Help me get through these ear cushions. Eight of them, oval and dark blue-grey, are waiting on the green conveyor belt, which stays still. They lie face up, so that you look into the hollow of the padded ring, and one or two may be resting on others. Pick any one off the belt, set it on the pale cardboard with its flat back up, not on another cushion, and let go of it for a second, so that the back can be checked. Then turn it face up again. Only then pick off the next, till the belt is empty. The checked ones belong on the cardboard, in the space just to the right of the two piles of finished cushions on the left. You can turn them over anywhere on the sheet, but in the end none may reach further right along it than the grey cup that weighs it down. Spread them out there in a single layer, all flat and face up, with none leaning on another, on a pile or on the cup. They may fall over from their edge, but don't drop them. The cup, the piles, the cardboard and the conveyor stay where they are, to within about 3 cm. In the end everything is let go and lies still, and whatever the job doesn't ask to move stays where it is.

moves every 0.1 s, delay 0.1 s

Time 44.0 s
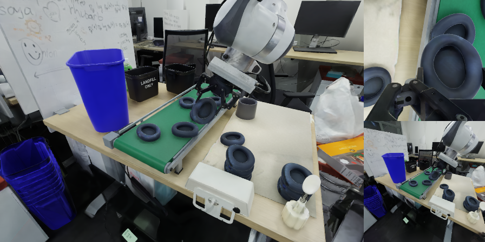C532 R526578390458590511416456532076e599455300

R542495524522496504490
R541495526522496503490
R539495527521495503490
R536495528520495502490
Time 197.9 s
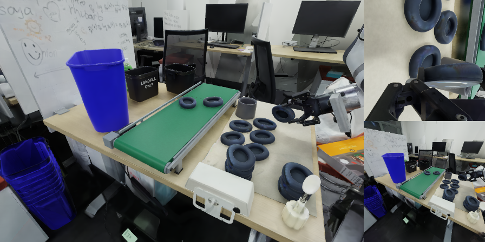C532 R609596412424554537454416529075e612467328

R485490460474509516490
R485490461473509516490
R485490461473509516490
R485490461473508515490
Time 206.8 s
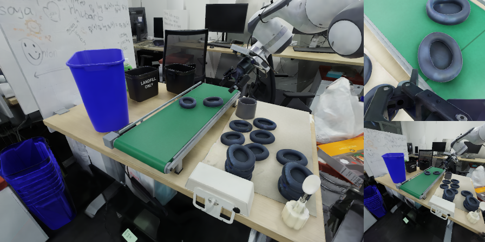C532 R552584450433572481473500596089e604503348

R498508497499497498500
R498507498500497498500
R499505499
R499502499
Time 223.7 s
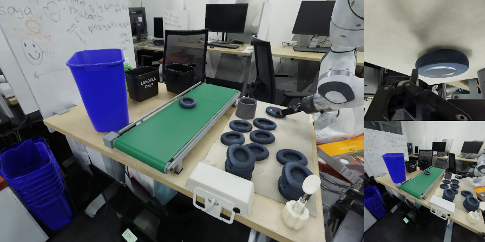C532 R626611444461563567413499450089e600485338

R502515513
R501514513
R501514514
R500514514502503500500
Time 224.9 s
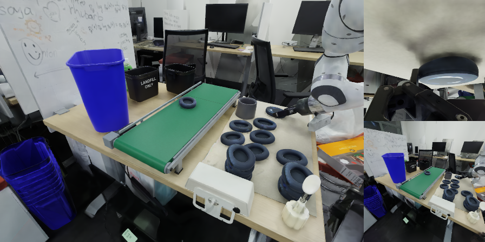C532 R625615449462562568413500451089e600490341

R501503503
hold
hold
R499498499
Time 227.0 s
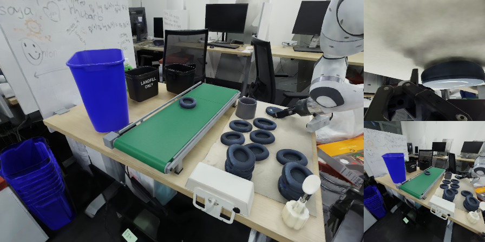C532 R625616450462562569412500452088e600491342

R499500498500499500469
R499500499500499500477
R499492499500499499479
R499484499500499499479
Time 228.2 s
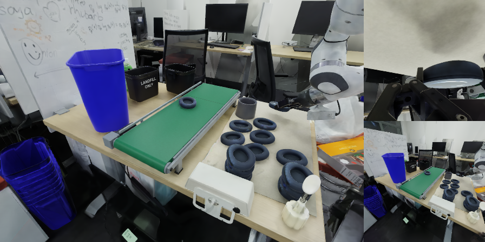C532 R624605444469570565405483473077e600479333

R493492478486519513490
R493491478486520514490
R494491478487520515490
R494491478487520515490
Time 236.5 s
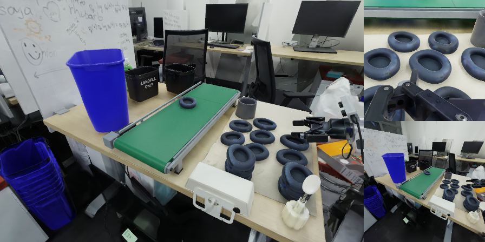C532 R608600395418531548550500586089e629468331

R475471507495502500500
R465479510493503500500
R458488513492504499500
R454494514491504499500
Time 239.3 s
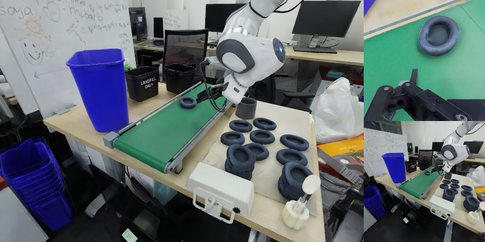C532 R526584423456568559583507555089e588470317

R476511524501505496500
R482511520501503498500
R484511518501503498500
R487510517501503498500
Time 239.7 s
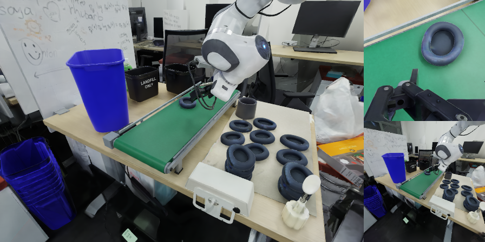C532 R521584426461569560585504552089e583475319

R487509517501503498500
R486508516501502498500
R486509515
R486509515500502498500
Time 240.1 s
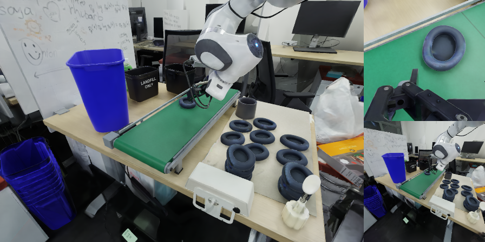C532 R519584428463570561587502550089e581478319

R488510513
R490511512
R493511513
R495511513
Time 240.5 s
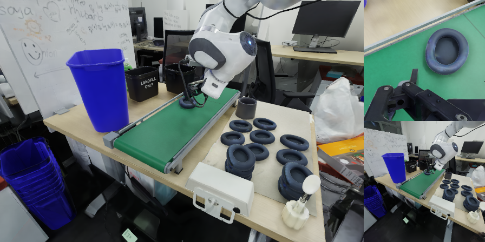C532 R517584428465571562587500549089e580481320

R496511512
R496511511
R497510510
R497507507
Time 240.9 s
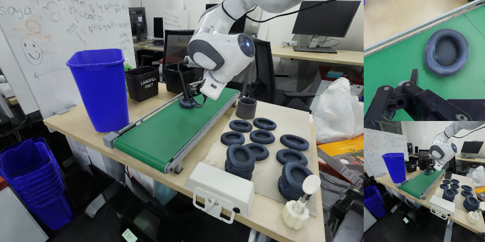C532 R516585430466571562588500548089e579483322

R497502504
R498499501
R499497499
R500497498
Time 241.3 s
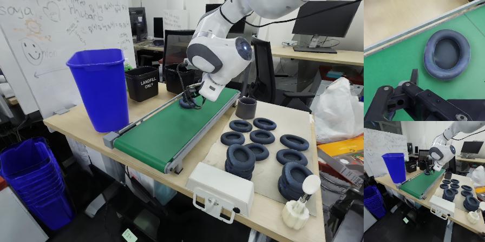C532 R515587432465571562588500548089e579485323

R501498498
R501498498
R501498498
R501499498
R501498498
R501498498
R501498498
R501499498
R501499498
R501500498
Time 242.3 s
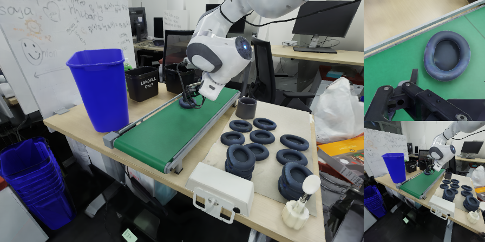C532 R515586432465570562588500548089e579485323

R501500498
R501500498
hold
hold
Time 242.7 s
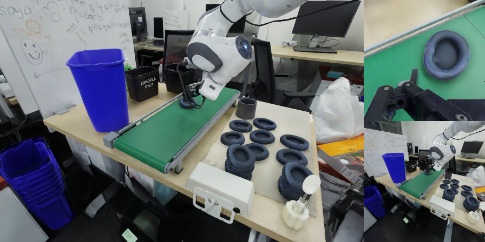C532 R516586432466571562588500548089e579485323

hold
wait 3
R496509506501501500500
R493517512501502501500
R493517512
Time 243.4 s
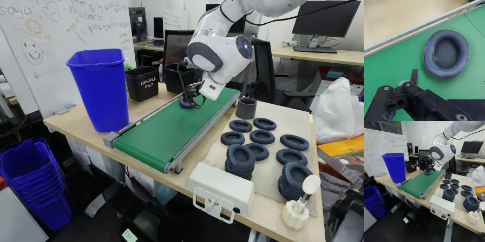C532 R516586431466571562588501548089e579485323

R491521517502502500500
R489521522503502500500
R487521524504502500500
R488517521503501500500
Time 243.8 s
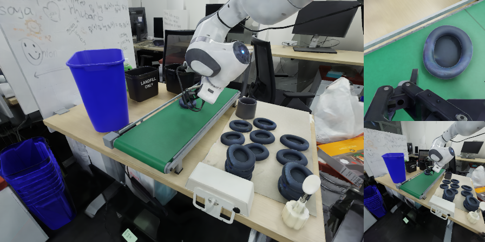C532 R515591433466571562589501546089e577488324

R489515520503501500500
R490512519
R491511518
R492511517
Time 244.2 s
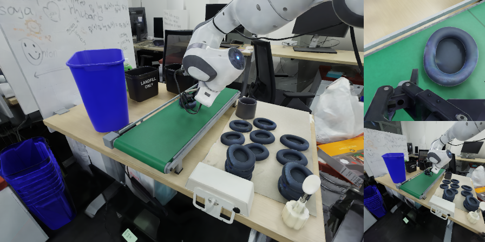C532 R513594436466570563589501546089e576493326

R494512517
R495512517
R496512516
R497510514
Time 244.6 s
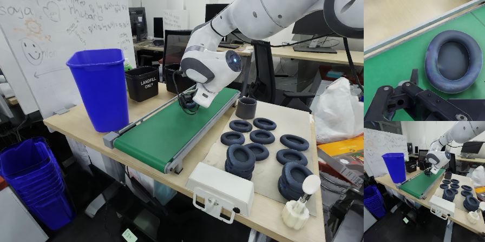C532 R511595438466569563589501547089e575496327

R497508512
R498507509
R498506508
R499506508
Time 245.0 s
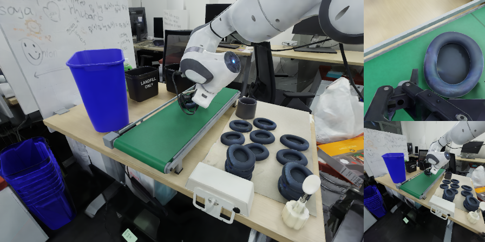C532 R511596439466569564589501546089e575499328

R499506508
R498505507
R497502507
R497498505
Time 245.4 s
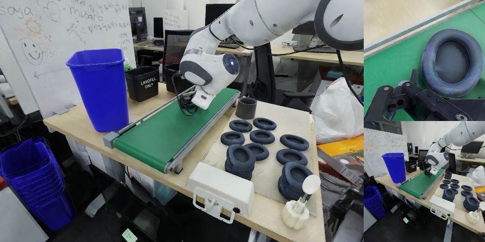C532 R511598440467570564589501545089e575501329

R497496503
R498496501
R499497500
hold
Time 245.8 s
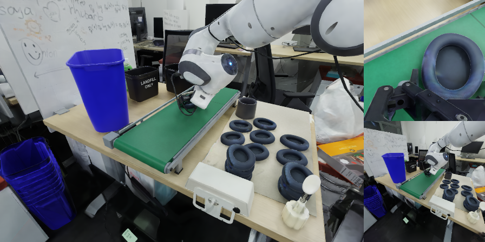C532 R511598441467569564589500545089e575503330

hold
R501500498
R501500498
R501500498
R501500498
R501500498
R501500498
R501500498
R501500498
hold
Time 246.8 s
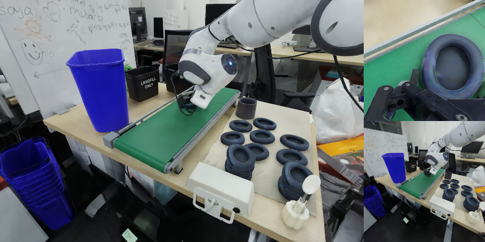C532 R511598441467569564589500545089e575503330

hold
R500498499
R499498499
R499498499
R499498499500500500466
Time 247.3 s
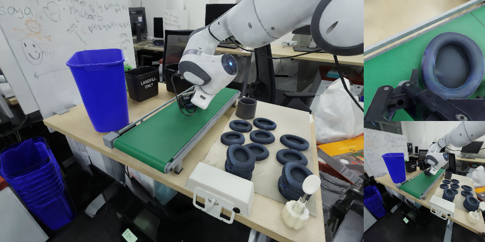C532 R511598441468569564589500545089e575502330

R499498499500500500466
R499499500500500500469
R499500499500500500478
R499493499500500500480
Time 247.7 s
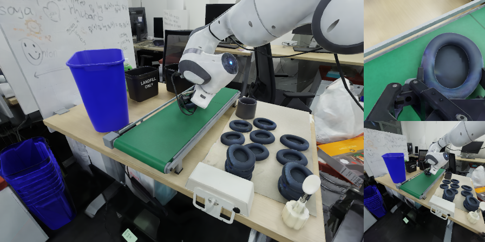C532 R511598441467569564589500545076e575502329

R499485499500500500480
R504474500502496497480
R511466501503493494490
R522472503505488490490
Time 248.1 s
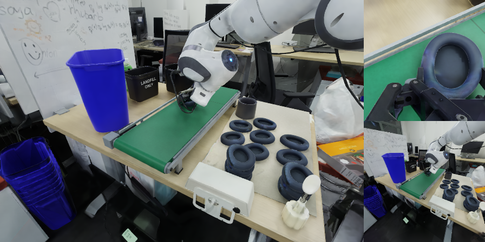C532 R510594441467569565588499547076e576499329

R529481504507484488490
R533490503508481486490
R532496502509479486490
R531497500509478485490
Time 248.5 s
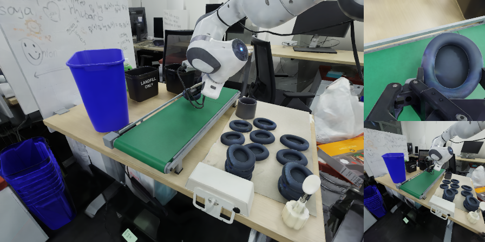C532 R517587443466568565579484559076e580491329

R530496501510478485490
R530494501510478485490
R530493502511479485490
R530493501512479485490
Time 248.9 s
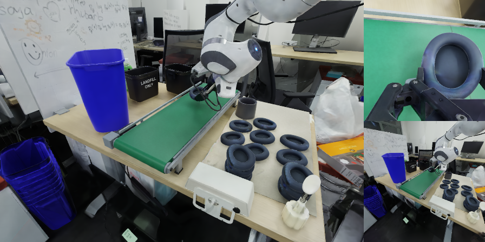C532 R526587444463568564561466571076e584485327

R528492501512479485490
R527493500512479485490
R526492501512479485490
R526492502513479485490
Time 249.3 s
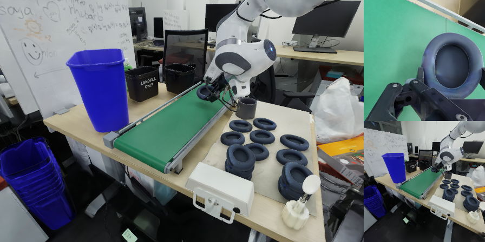C532 R536586445460566564540449577076e585480324

R526491502513479485490
R525491503514479485490
R525491503514479485490
R524491503514480485490
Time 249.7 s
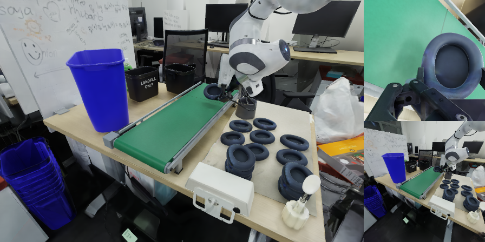C532 R544585446457564564515435575076e586476322

R524491504514480485490
R524490504515480484490
R524490505515480484490
R523490505516481484490
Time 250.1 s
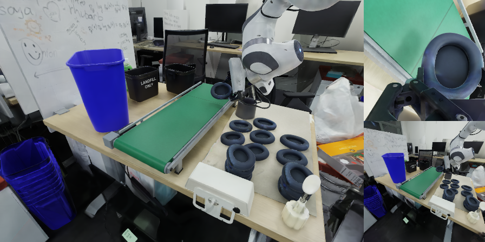C532 R553583447455562564490425566076e587474321

R523490505516481484490
R523490505516481484490
R522489506517481485490
R522489507517482485490
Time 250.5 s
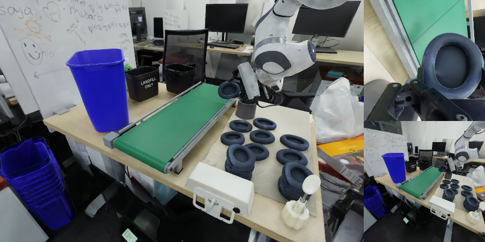C532 R562582448453561564467420551076e589472320

R523488507518482484490
R523488508518482484490
R522488508518482484490
R522488508518483484490
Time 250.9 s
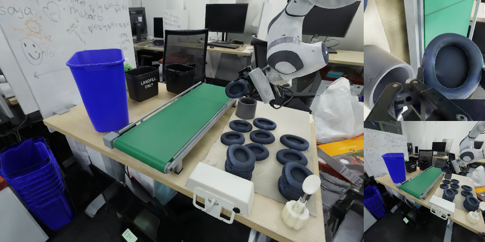C532 R570581449451558565447421530076e590471320

R522489509518483483490
R522489509519483483490
R522489509519484483490
R523490510519484483490
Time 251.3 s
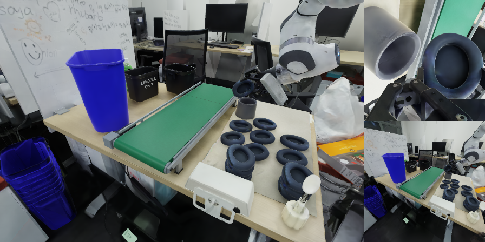C532 R578579450449555566432427508076e591470320

R523491511520484483490
R523491512520484482490
R524492513520485482490
R524494514520485482490
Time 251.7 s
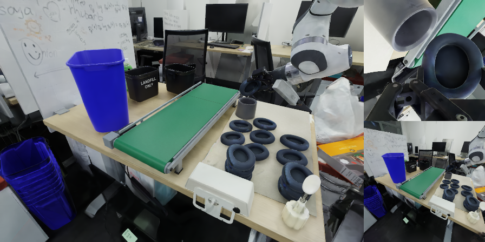C532 R586577450447552568422440485076e593470321

R525495515520485482490
R526496516520486481490
R526496517521486481490
R525496517521486480490
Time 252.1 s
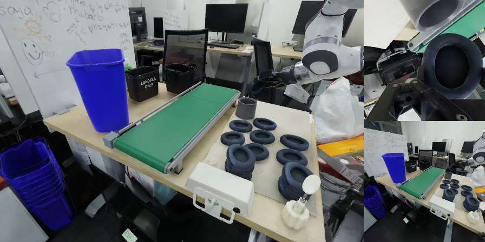C532 R594576451446548569417458464076e594470322

R525496517521486480490
R525500517521486480490
R525503517521487480490
R526513517521487480490
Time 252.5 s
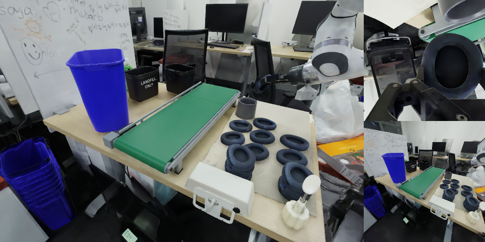C532 R601575453445544571417481448076e594472325

R526521517521487479490
R525531517520488480490
R523538517519489481490
R517542518515491484490
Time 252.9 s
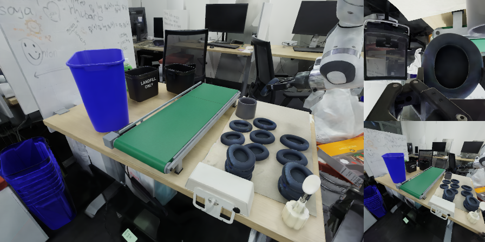C532 R610580454445540573422506438075e595478330

R510542518512492487490
R505537519509493490490
R501531519506495493490
R499525518505496495490e491536515
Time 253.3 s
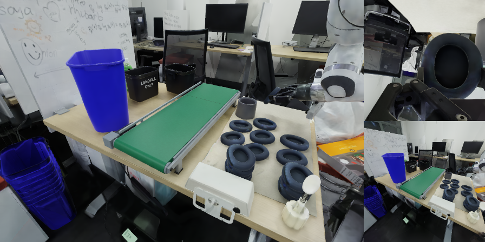C532 R614592454445539574426520435075e594486336

R497520518504497496490e490533512
R497517516503497496490
R496515515503497496490
R495513514503496497490
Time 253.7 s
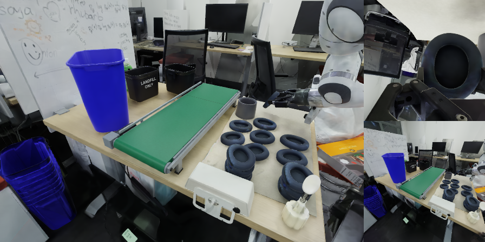C532 R615597455446538575427522436075e592492338

R495513514503497497490
R495513514502497497490e492525507
R495512513502497497490e492524506
R495510513502497497490
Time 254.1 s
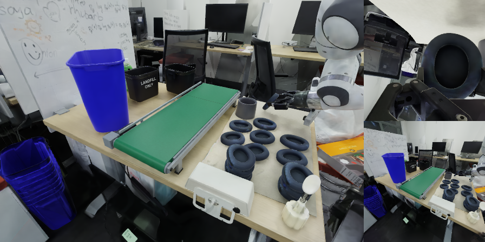C532 R615600455446538575427522435075e592495339

R495507513502497497490
R495504513502497498490
R494503512502497498490
R495502512502497498490
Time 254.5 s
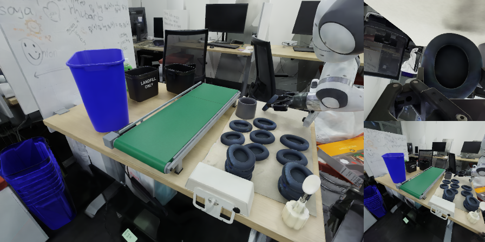C532 R615601455446538575427523435075e591497340

R496503510502497498490
R497504507
R499503504
R500502501
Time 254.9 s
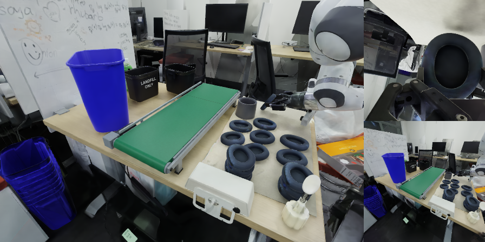C532 R614602458444538574429525434075e590499340

hold
R501498499
R500497499
R500497499
R500498499
R500498499
R500498499
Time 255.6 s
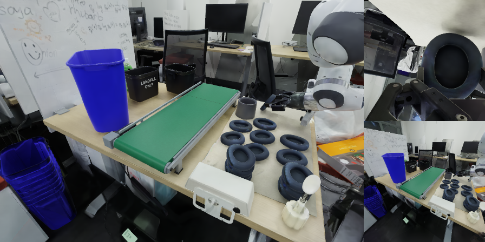C532 R614602459444538574430526434075e590501341

R500498499
R500498499
R500498499
R500498499
R500498499
R500498499
R500499498
hold
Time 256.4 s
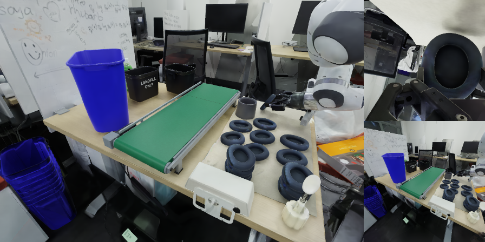C532 R614602459444538574430525434075e590500341

hold
hold
hold
hold
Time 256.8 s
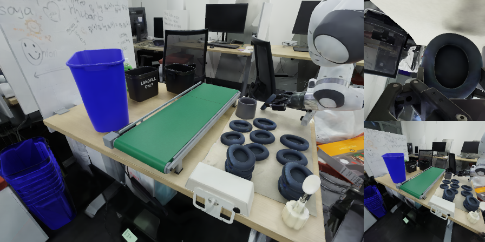C532 R614602458444538574429525434075e590500340

R498500500500500499514
R498500500500500499514
R499500500500500499514
R501501500500500499506
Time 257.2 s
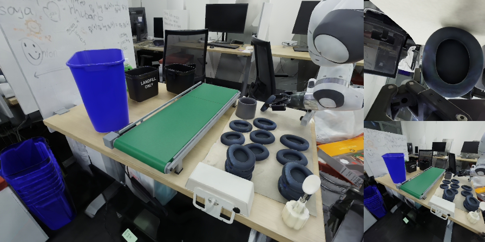C532 R613601458444538574429525434086e590500340

R512498491493500499500
R522494482486500500500
R530492477481501500500
R531490477481502500500
